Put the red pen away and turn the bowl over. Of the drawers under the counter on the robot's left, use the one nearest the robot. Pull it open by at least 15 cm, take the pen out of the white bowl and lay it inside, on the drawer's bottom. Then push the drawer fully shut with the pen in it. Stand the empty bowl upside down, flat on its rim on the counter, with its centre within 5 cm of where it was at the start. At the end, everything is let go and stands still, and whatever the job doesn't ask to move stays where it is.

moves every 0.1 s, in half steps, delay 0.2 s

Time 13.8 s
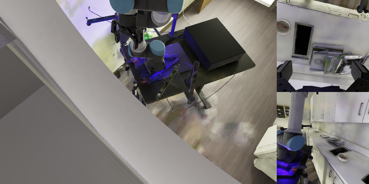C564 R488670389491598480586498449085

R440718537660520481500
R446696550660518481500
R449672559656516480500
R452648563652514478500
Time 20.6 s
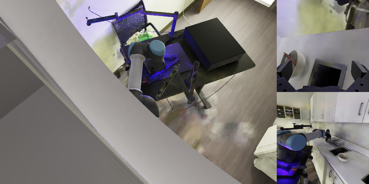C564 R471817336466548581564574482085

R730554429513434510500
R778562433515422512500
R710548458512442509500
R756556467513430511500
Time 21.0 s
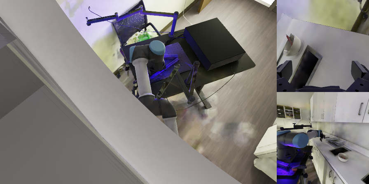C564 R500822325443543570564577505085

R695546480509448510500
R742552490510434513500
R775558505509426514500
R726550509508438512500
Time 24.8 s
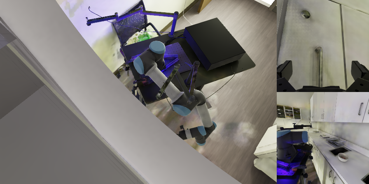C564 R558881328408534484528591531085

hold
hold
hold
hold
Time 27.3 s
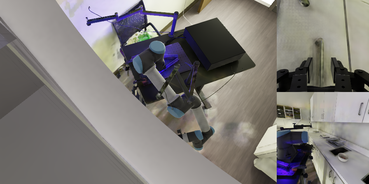C564 R553884321407534484528591531028

R493502495
R495502496
R495502496
R495504496
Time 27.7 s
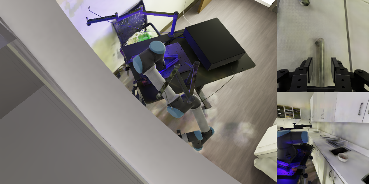C564 R552885321407534484528591531028

R493504495
R494504493
R496502494
R497502497
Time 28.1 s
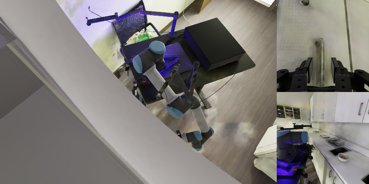C564 R551885320407534484528591531028

R499500497
hold
hold
hold
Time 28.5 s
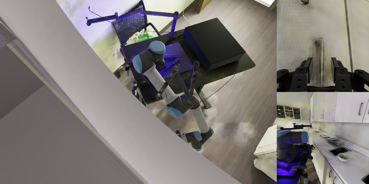C564 R550885320407534484528591531028

R501500498498498499472
R503500499498498499472
R503500499498500499472
R503496499
R503496499501500498487
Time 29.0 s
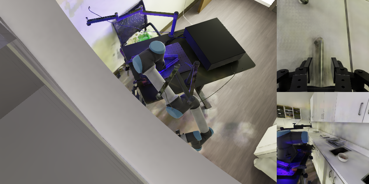C564 R550886320407534484528591531021

R500500500500500500492
R500500500500500500492
R500500500500500500492
hold
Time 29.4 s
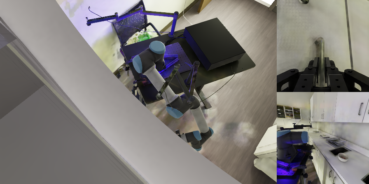C564 R550885320407534483528591531009

R507500509
R517500517
R524500527
R530500533
R533500537
R534500539
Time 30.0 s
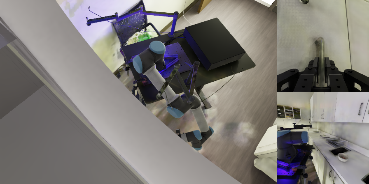C564 R551885321407534483527591531009

R533500537
R533500537
R533500537
R535500537
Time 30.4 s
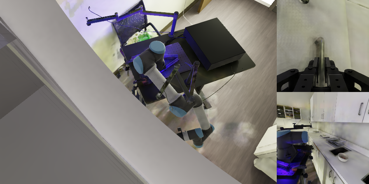C564 R555885325407534483527591531009

R536500540
R536500540
R536500540
R535500537
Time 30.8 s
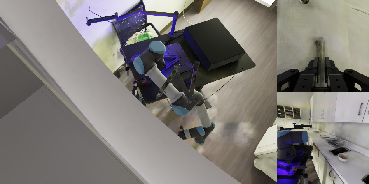C564 R559885329407534483527591531009

R535500537
R535500537
R535500537
R536500540
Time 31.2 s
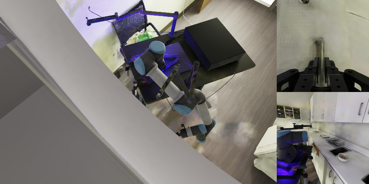C564 R562885334407534483527591531009

R536500540
R538500541
R535500537
R535500537
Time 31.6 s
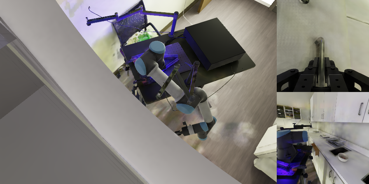C564 R566885338407534483527591531009

R535500537
R535500537
R537500538
R537500538
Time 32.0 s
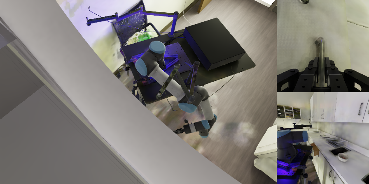C564 R570885342407534483527591531009

R535500537
R534500535
R528500528
R526500527
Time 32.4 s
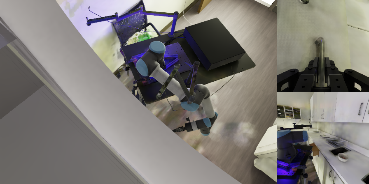C564 R574886346407533483527591532009

R525500525
R523500524
R523500524
R522500521
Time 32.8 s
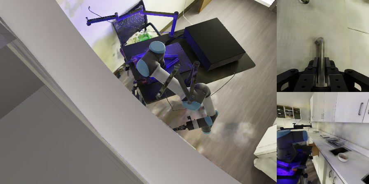C564 R577886349407533483527591532009

R520500521
R519500518
R517500517
R516500515
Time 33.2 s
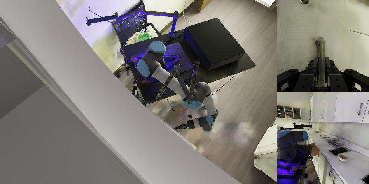C564 R579886352407533483527591532009

R514500514
R514500514
R513500511
R513500511
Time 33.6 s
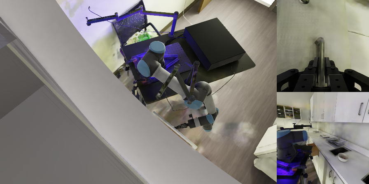C564 R580886353407533483527591532009

R511500511
R512500509
R510500508
R510500508
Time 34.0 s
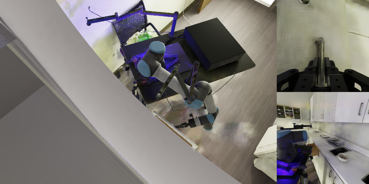C564 R581886354407533483527591532009

R510500508
R510500508
R510500508
R510500508
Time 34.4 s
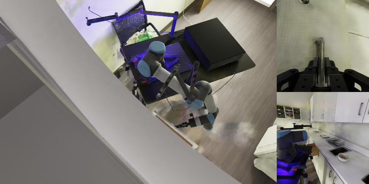C564 R582886355407533483527591532009

R510500508
R512500509
R510500508
R508500507
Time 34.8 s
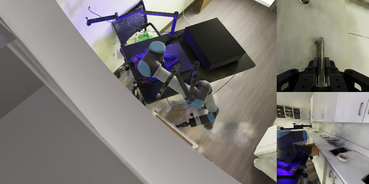C564 R582886356407533483527591532009

R507500505
R505500504499500497520
R506500502499500497520
R504500501499500497520
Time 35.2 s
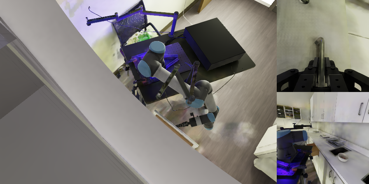C564 R583886357407533483527591532009

R504500501498502499520
R504500501498500499510
R504498501
hold
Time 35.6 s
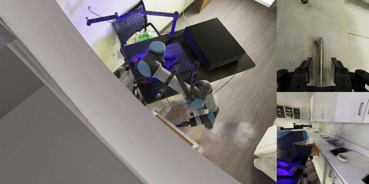C564 R583886357407534483528591531029

hold
hold
hold
hold
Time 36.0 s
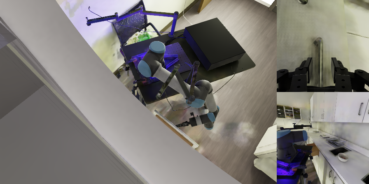C564 R584886357408534483528591531029

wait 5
R517492500
R548478504
R564472506
R558474506
R542482503
R525490503
R514494503
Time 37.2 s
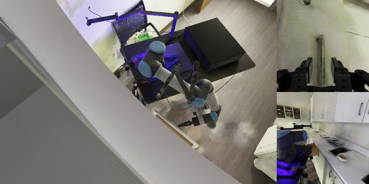C564 R589883357407534483528591531029

R508498501
R504498501
hold
hold
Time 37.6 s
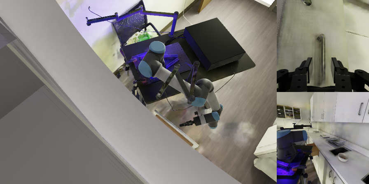C564 R591882358407534483528591531029

hold
R512488492503502499500
R537456472504504500500
R568410443509506499500
R593358416511510498500
R601318402513510499500
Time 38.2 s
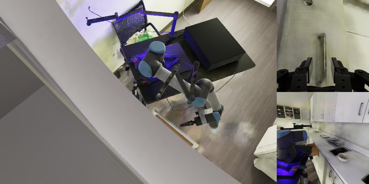C564 R593880357408534484528591531029

R592302403513512499500
R570326420511510498500
R543374444509506499500
R524422466506504500500
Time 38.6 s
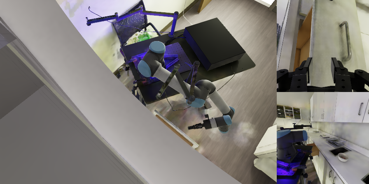C564 R605862346407535489530589534029

R509458482
R504480491
R500492496
R497498497
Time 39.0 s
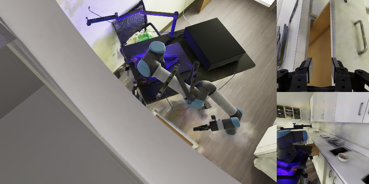C564 R610849341407536492531588536029

R496502499
R496504499
R496506500
R497506501
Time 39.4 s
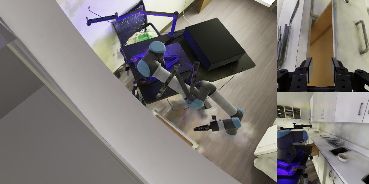C564 R610848341407536492531588536029

R497506501
R499504502
hold
hold
